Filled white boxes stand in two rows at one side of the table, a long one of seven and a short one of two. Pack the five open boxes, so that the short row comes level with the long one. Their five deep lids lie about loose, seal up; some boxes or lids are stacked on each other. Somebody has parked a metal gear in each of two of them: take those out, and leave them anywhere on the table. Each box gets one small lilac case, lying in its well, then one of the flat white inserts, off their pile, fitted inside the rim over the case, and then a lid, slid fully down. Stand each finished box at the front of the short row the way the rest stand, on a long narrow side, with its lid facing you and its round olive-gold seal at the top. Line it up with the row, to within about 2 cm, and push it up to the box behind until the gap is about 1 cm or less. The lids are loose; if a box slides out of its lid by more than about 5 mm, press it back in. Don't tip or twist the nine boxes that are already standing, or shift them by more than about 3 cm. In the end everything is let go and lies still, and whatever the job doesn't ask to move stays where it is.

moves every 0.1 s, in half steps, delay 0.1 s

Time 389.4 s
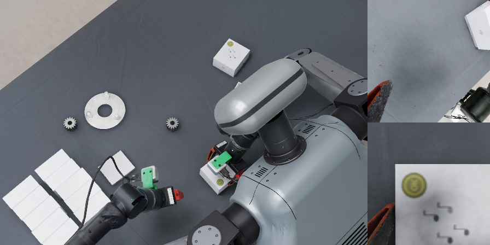C565 R531838363464589470436500577088 L492817336532590529592463514091

R500506500
R499504499
R499504499501500499490
R499504499
R497504497503500497490
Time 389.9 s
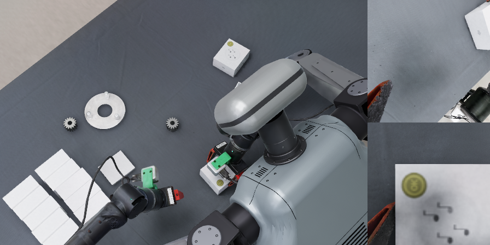C565 R531839363465589471436500577088 L492817336532590529592463514091

R499506499
R497504497503500497490
R499504499
hold
hold
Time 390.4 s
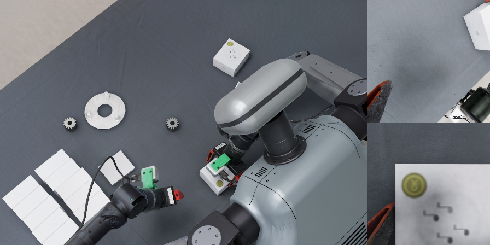C565 R531840363466590472435499576088 L492817336532590529592463514091

hold
R496498504492512494490
R494492506483524488490
R494488511480528486490
R494488517482526487490
R495488521482528487490
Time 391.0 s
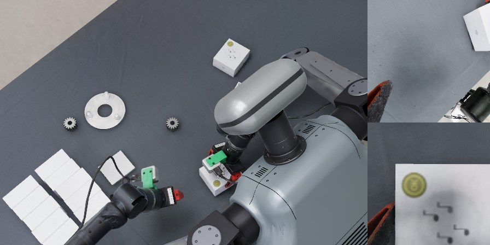C565 R529838362469588465450516585088 L492817336532590529592463514091

R497490525480530488490
R495490527480530491490
R498492527480530491490
R501494527480528491490
R502496528479530493490
